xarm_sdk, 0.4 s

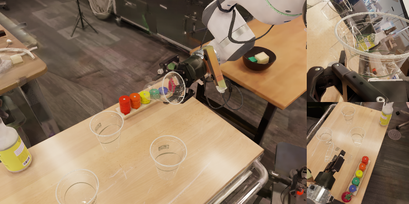R 594 -95 145, 40 91 -13, 54 -12 83, 76. Camera 378 400 620, 31 -65 -69, -90 -43 0
arm.set_servo_cartesian([593.8, -94.9, 144.8, 98.7, -32.7, 151.3])
arm.set_gripper_position(747)

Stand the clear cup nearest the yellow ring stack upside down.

arm.set_servo_cartesian([579.8, -135.7, 151.8, 89.5, 8.1, 149.4])
arm.set_gripper_position(753)
